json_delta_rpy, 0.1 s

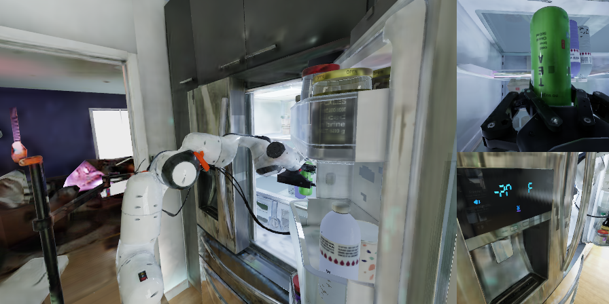R 793 -74 408, 90 13 -43, -14 99 2, 57. Camera -75 -583 661, 59 79 -15, 80 -60 -4

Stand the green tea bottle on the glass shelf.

{"arm": {"position": {"x": 13.4, "y": -2.0, "z": -5.8}, "rotation": {"roll": -0.1, "pitch": -0.4, "yaw": -0.2}, "grip": 0.20}}
